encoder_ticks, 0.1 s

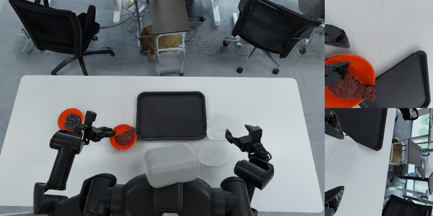R joints 19 -8 -28 -153 19 71 59, 372 -345 183, 77 19 -61, 25 -97 1, 92. L joints 17 49 15 -116 40 65 -36, 366 323 50, 36 -51 -78, -48 -82 32, 28. Camera 9 6 1350, 36 2 -93, 3 -100 -1
2267,1960,1734,312,2262,2856,2722,92,2238,2610,2223,725,2503,2785,1639,28

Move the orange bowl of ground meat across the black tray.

2267,1960,1734,312,2262,2856,2722,92,2232,2608,2213,730,2501,2783,1641,0
